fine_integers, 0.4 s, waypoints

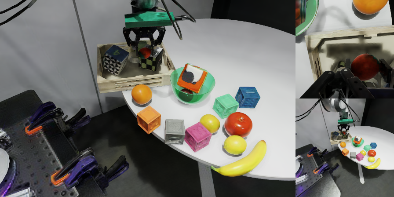R 561 89 133, 0 0 -100, -81 58 1, 46. Camera 163 -394 519, 46 54 -70, 76 -65 -1
56067,8875,13314,14300,-27945,-79,4594

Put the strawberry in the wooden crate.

55866,9051,8287,14372,-27875,-53,626
